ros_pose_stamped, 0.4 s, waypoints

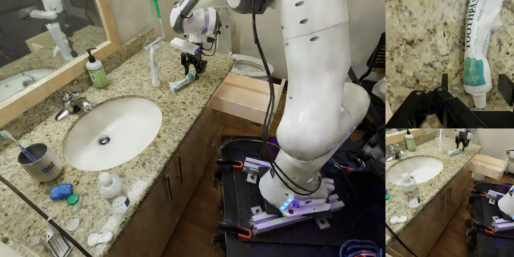R 539 330 28, -13 10 -99, 62 79 -1, 66. Camera -356 276 608, 68 4 -73, 6 -100 0
pose: {position: {x: 0.5389, y: 0.3300, z: 0.0284}, orientation: {x: -0.327, y: -0.942, z: -0.023, w: 0.079}}
gripper: {position: 0.0655}

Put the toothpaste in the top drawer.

pose: {position: {x: 0.5438, y: 0.3333, z: 0.0191}, orientation: {x: -0.318, y: -0.944, z: -0.026, w: 0.083}}
gripper: {position: 0.0656}
